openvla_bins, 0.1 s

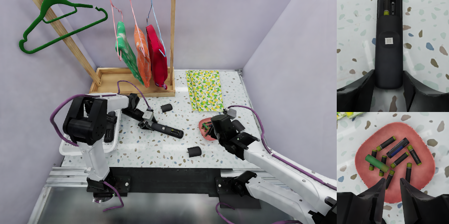R 246 97 670, 16 -24 96, 93 35 -7, 22. L -83 81 731, 85 46 26, -30 83 -47, 46. Camera 703, 0 -47 -88

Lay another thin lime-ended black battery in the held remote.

129 128 128 129 129 130 64 128 128 128 128 128 128 0
